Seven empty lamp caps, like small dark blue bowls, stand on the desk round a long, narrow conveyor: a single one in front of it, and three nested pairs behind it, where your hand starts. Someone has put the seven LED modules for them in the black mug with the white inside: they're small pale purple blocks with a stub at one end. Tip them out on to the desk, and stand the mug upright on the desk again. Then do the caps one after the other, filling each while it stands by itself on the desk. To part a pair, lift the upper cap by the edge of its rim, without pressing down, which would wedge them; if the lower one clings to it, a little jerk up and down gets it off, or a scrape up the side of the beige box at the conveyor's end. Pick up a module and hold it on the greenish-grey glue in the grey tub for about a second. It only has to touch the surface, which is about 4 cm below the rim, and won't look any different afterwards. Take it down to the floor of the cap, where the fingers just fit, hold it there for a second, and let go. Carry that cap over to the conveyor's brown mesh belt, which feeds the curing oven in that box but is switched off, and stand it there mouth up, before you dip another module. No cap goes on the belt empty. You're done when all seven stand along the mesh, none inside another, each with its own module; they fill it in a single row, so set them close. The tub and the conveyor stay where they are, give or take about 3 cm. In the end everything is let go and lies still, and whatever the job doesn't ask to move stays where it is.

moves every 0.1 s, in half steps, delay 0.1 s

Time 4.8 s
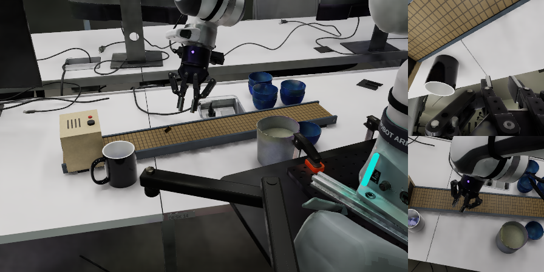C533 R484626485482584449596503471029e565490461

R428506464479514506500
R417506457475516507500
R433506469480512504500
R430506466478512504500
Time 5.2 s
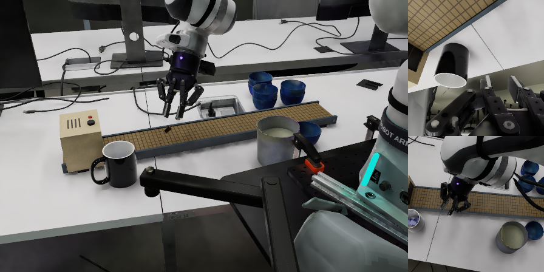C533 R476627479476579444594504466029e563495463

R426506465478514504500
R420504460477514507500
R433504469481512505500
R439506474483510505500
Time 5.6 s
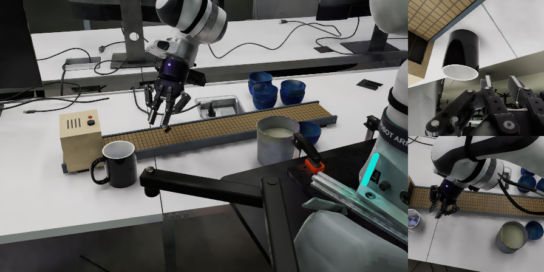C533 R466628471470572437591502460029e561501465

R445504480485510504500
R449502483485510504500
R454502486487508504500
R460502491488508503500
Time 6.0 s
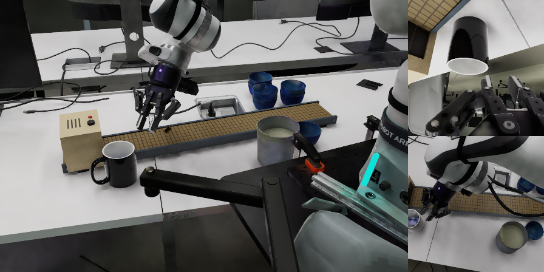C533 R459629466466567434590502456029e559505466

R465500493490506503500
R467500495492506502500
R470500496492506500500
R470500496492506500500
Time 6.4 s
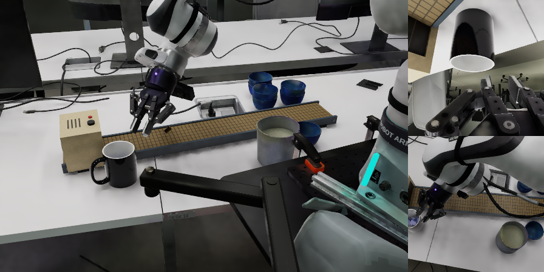C533 R456630464464564432589501454029e558508466

R470500496492506500500
R475498499494504502500
R480498504
R485498506
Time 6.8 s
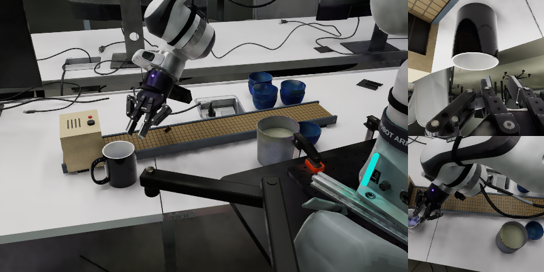C533 R454630463463562431588500452029e557510466

R488498508
R488498508
R488496508
R489498505
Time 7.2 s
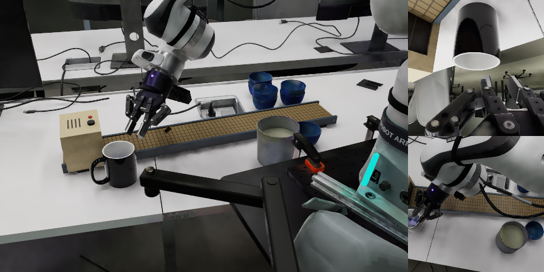C533 R453630463462562431588500452029e557510466

R494498502
hold
hold
hold
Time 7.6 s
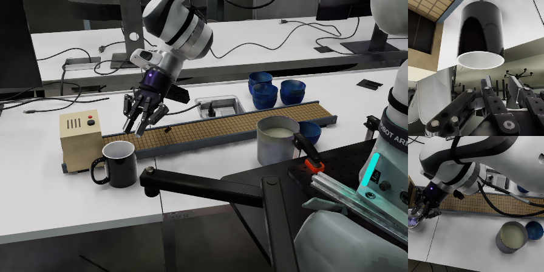C533 R451630463462561431587500451029e557511466

hold
R495514476
R490526459
R488532449
R489538453
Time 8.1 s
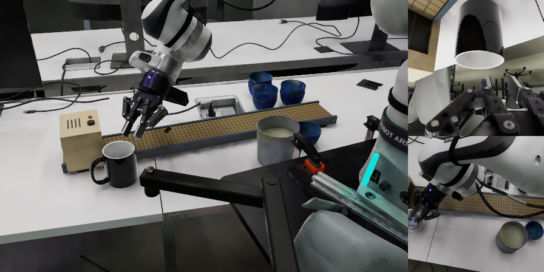C533 R451631461462560430588499452029e556512466

R492540463
R498528478
R503528489
R506526498
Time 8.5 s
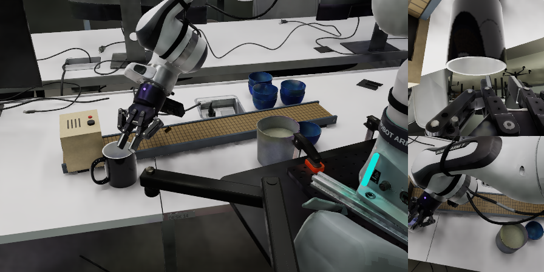C533 R449636455463560429588498452029e553515466

R504528501
R504528501506500500500
R501528502507500502500
R499530504507500502500
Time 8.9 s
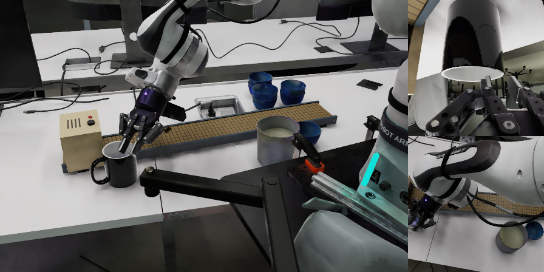C533 R449639454462560429587497451029e553517466

R497530505507500502500
R500526506507498502500
R498520507507498504500
R498516507507498504500
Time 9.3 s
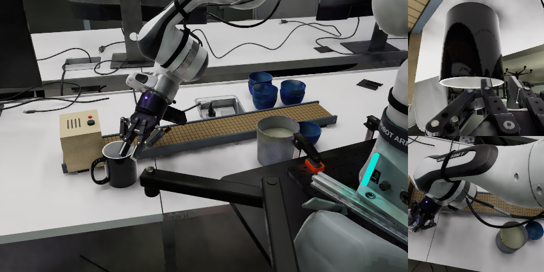C533 R449641454462560429587497451029e553519466

R500512506507498504500
R500510506507498504500
R500510506507498504500
R501508504507498502500
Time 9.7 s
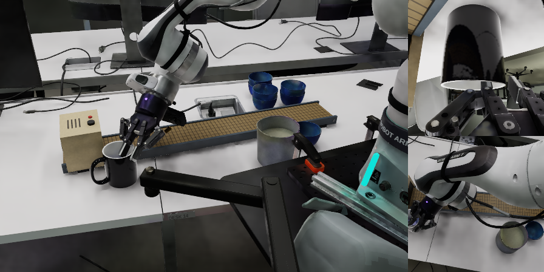C533 R449642454462560430587498451029e552519466

R502506501
R504504499
R504502499
R504500499
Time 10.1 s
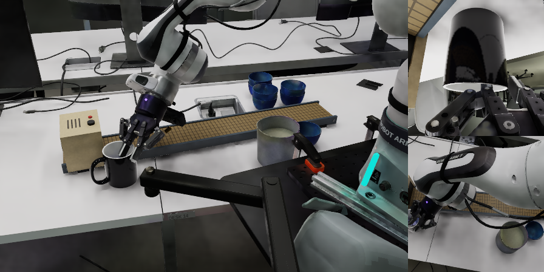C533 R449643455461561431587500451029e552520466

R504500499
R503498497
R503498497
R503498497
R503498497
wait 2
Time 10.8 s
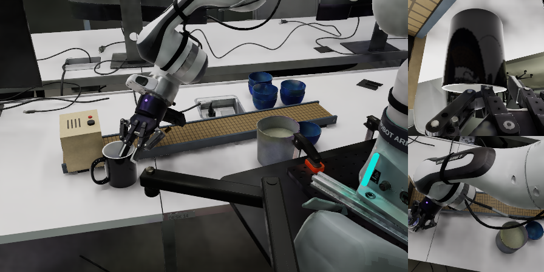C533 R449643455462562431588500452029e552520466

R502496501
R502496501500500500470
R502496501500500500470
R502496501500500500473
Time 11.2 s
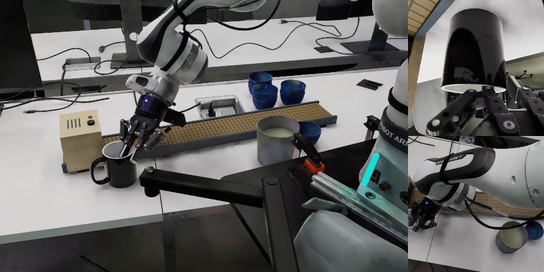C533 R449643454462562431588500452021e552520466

R502496501500500500484
R502498501500500500489
R502498499500500500489
R502496499500500500489
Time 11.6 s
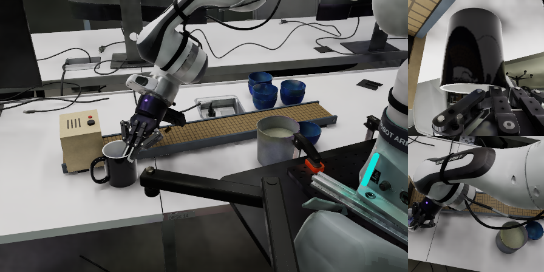C533 R449643454462562431588500452010e552520466

hold
hold
hold
hold
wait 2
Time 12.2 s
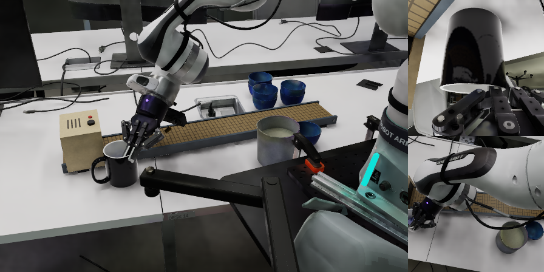C533 R450643455462562431588500452010e553519466

hold
hold
R498498501
R498498501
R498498501
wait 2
R501472496494506493490
R506448492487512485490
R508438485478520475490
R510436478472524468490
R511444474469528463490
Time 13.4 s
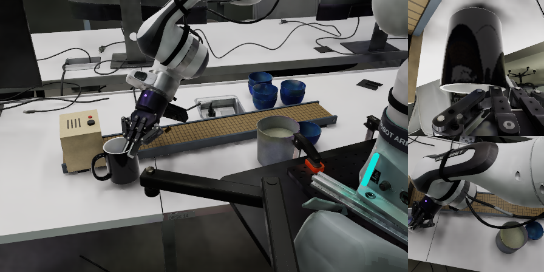C533 R450640454462562431585494448010e553516466

R511454474466528462490
R511464474466528460490
R512472476467528457490
R509478479467528457490
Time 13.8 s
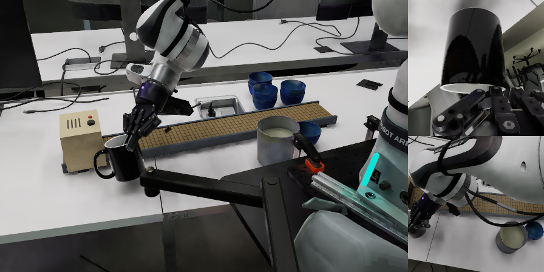C533 R451633451463558427574472440010e553511465

R505480480469528457490
R501482481469526455490
R499486482469526455490
R498490484469524455490
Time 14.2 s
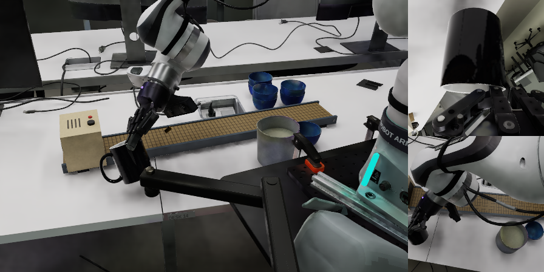C533 R452630448464554424555446436010e552509464

R494492487469524455490
R492498492469524455490
R489500497470524454490
R485504500470524454490
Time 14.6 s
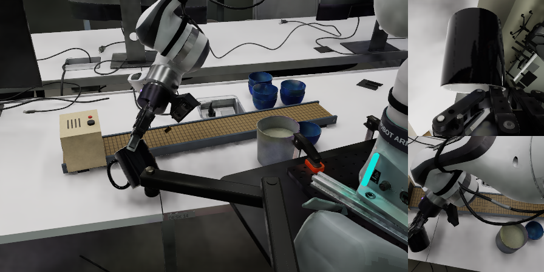C533 R454630445467551421533428439010e550509463

R484508501468524453490
R482506501468522453490
R480506502468522453490
R478510504468522453490
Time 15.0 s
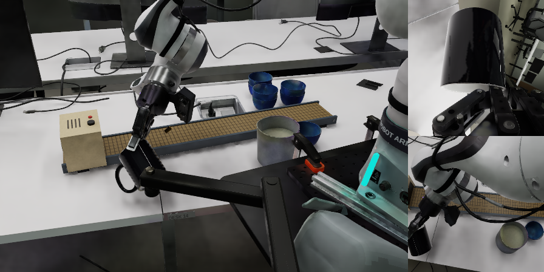C533 R454630445469549419511417446010e548509461

R478512504468524453490
R479516506468522453490
R479520506467522451490
R481520505467522451490
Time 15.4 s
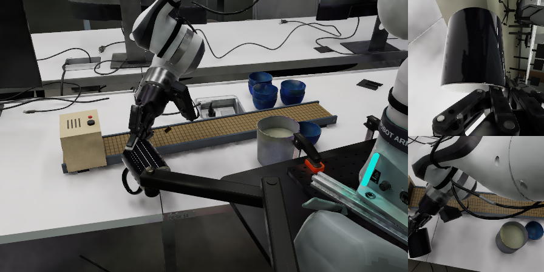C533 R454630445471546416486411456010e545512460

R481522505467522451490
R485524504467520451490
R487526506467518449490
R493530506469518449490
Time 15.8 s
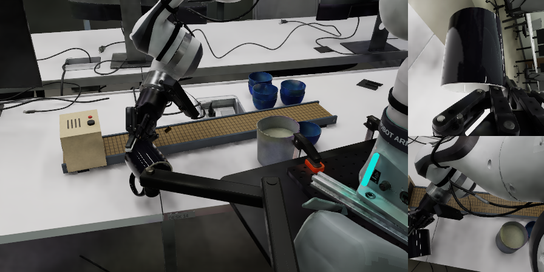C533 R454632446473542413458414472010e542517460

R498532507469518449490
R514532506471518450490
R529530508472516452490
R551524512477512463490
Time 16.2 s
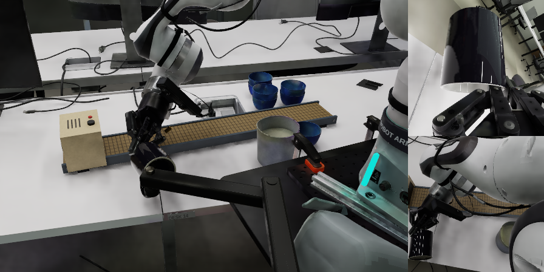C533 R456634447475538411439423484010e541522459

R567518516480510472490
R578512519483508478490
R564504513485506483490
R571500509486506487490
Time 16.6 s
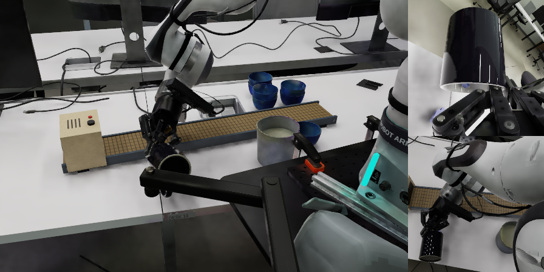C533 R466638451477537410427433492010e543523461

R579496507486504487490
R591496507488502487490
R578492505488500489490
R583490506488500489490
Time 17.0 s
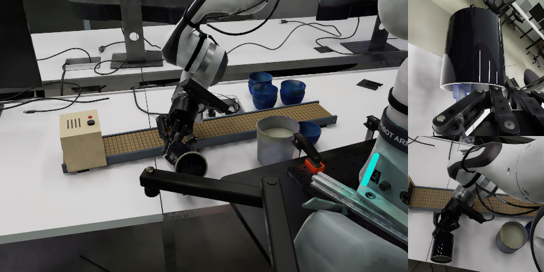C533 R477640454476535410423436496010e547523463

R581490506488500489490
R580492504490500488490
R576494503490500488490
R558492498491500490490
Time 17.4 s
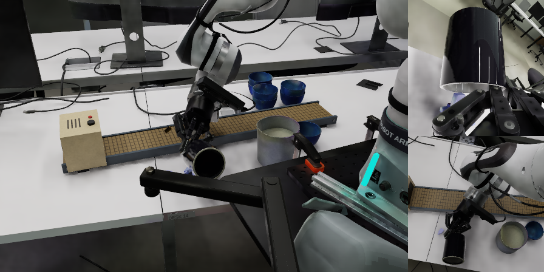C533 R487640457476534409420440499010e551521465

R546492495488500489490
R540494493488500487490
R536496494487500483490
R532496495487500483490
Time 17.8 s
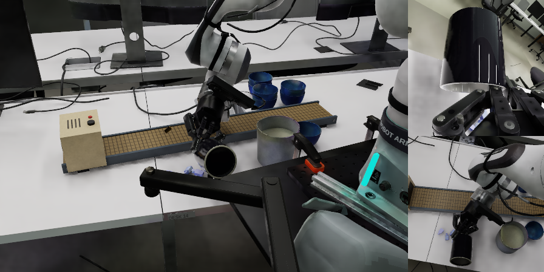C533 R493641459476533409418442501010e553520466

R529496494489500482490
R526498497489500482490
R526498497487500485490
R526498497487500485490
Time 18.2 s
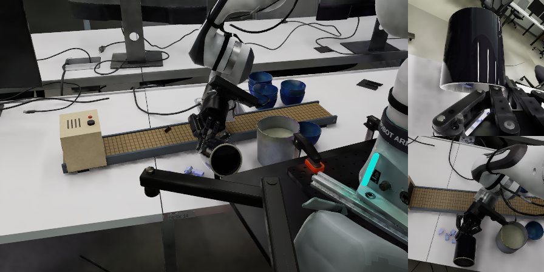C533 R497641459477533408415448503010e554520466

R520498496488500487490
R513498496491500490490
R509498495492500492490
R507498494492500494490
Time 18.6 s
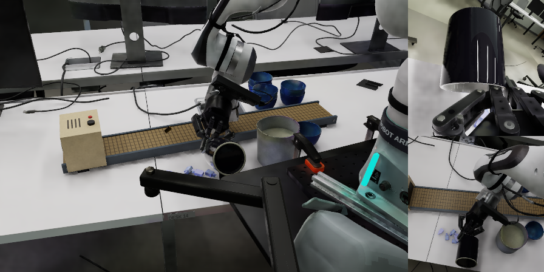C533 R499641459478532408413451504010e554520467

R507498494492500494490
R507498494492500494490
R505500495493500496490
R503502497495500497490
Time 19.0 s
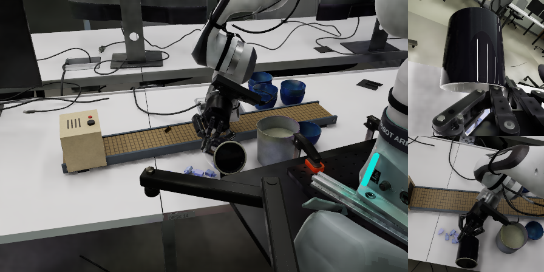C533 R500640459478531407412453505010e554520467

R500504500
R499506502
R497506503
R497504503
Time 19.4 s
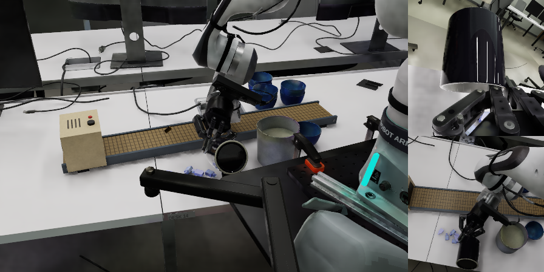C533 R501640458478530407411454506010e554521467

R497502503
hold
hold
hold
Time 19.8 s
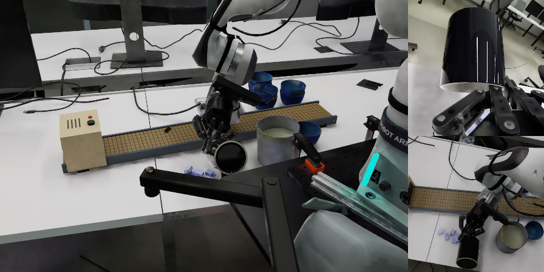C533 R500641459478530407412454506010e554522467

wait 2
R490482494506496515490
R481466493511492530490
R474454491518490543490
R474446491522488550490
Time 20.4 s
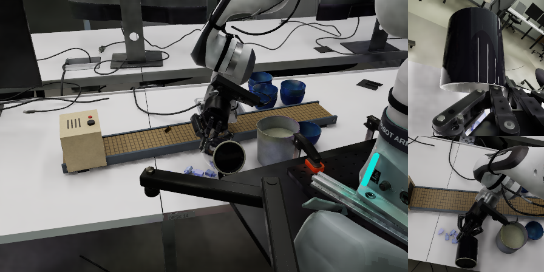C533 R498639459478529407415447504010e554521467

R478450488525488551490
R482454482527488551490
R484462480527488551490
R483468478529486552490
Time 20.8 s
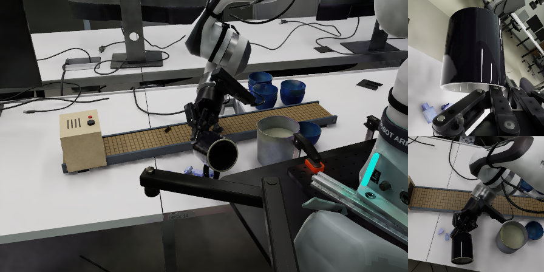C533 R492633459476532408431428493010e555515467

R483474476529486552490
R481476476529486552490
R481480476529484550490
R479482477529484550490
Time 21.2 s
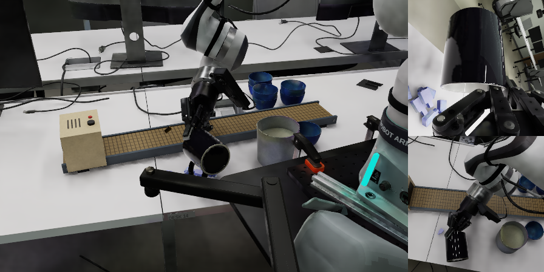C533 R487630457474536410452415480010e557510466

R478484479531484550490
R478486479531484550490
R478486481533482549490
R478488481533482549490
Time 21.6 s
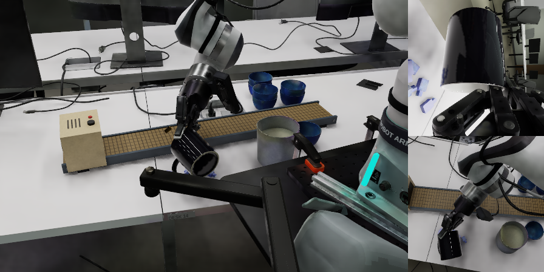C533 R482629455471539412473409469010e557508466

R478492481533480549490
R478494481533480549490
R477492484533480549490
R477490484535480548490
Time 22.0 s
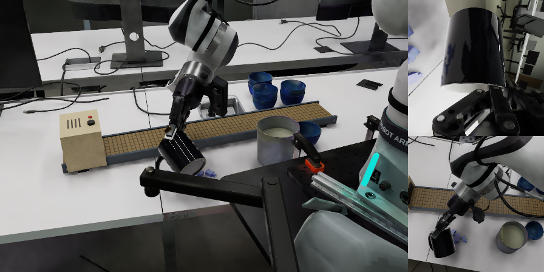C533 R476628453469543415501411455010e558506465

R477488486535478548490
R477486486536478548490
R478488488536476546490
R480490487536476546490
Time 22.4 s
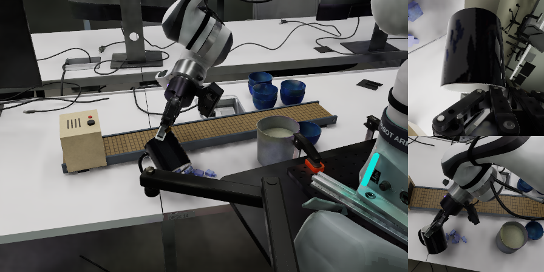C533 R469627452467546418526421445010e558505465

R480496489536474546490
R478500490536474546490
R477506492536474546490
R473512493536474546490
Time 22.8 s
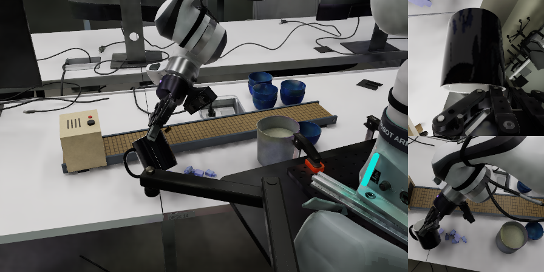C533 R465626451466550420546435440010e558504465

R469520494536474546490
R467526493536474546490
R463536494536472546490
R462540496534472547490
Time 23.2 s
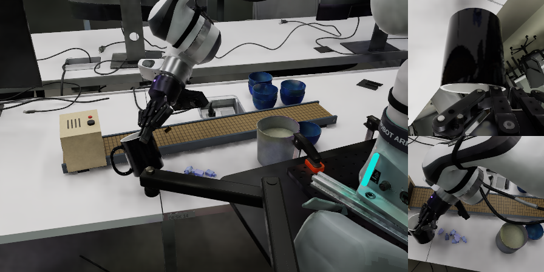C533 R459628451465555424567458439010e557505465

R460548499534472547490
R457550504533474543490
R464544506527478536490
R471542506522482527490
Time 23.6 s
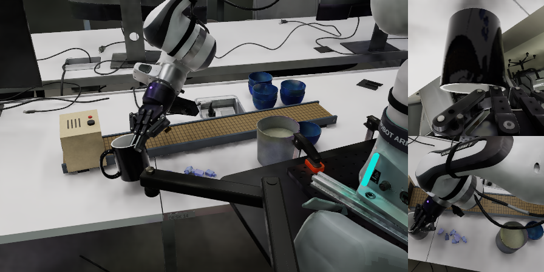C533 R455633450464558427580480444010e557510466

R475540507519486522490
R477538507518490518490
R478534504515490517490
R482532501515492517490
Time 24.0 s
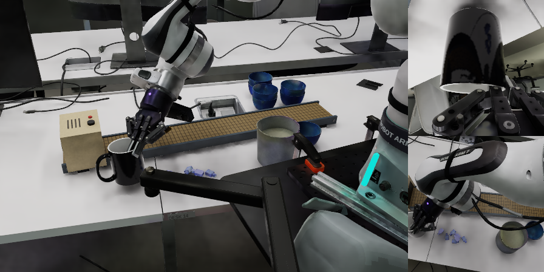C533 R453637451463559428584489448010e556514467

R482530501515492515490
R484530502515492515490
R484528502514492513490
R484522502513494511490
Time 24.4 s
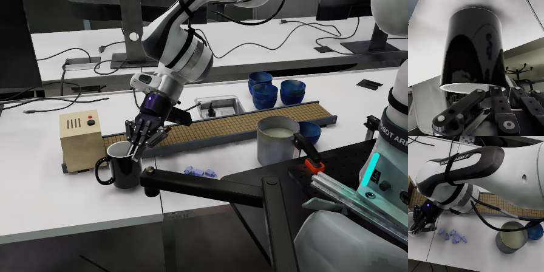C533 R453640451463560429586493449010e555517467

R484516501511494509490
R485512500511494509490
R487510499510496507490
R489510499510496507490
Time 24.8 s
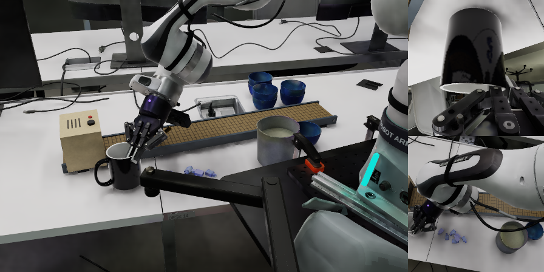C533 R452642451463560429586495450010e555518467

R489510499510496507490
R491508498508496506490
R495506497505498505490
hold
